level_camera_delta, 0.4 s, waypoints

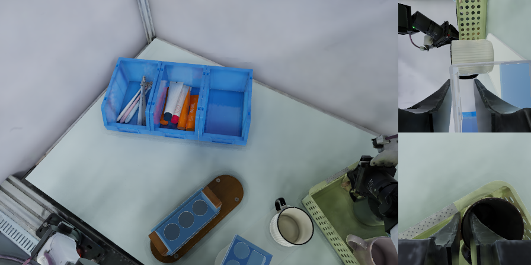R 416 687 216, 2 65 76, 100 1 -3, 8. L 103 695 -49, 98 3 18, -4 100 2, 24. Camera 770, -1 89 45, 100 2 0

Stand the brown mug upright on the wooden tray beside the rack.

R501500498499500500492 L496496487498503498521
